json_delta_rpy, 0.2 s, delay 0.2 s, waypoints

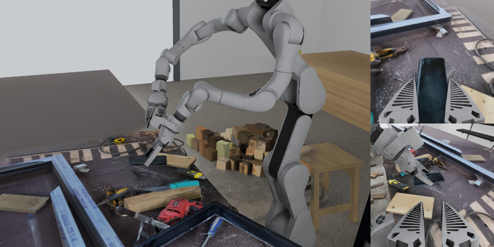R 494 -151 159, 34 59 -73, 87 -49 1, 51. L 576 31 72, 57 -16 -80, -26 -96 1, 86. Camera 1011 1755 888, -32 -88 -34, -94 34 0

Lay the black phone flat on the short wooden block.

{"right": {"position": {"x": -0.8, "y": 0.0, "z": -0.2}, "rotation": {"roll": 0.2, "pitch": 0.3, "yaw": 0.2}, "grip": 0.44}, "left": {"position": {"x": -85.6, "y": -40.8, "z": -3.2}, "rotation": {"roll": 0.6, "pitch": 0.3, "yaw": -14.2}, "grip": 0.66}}
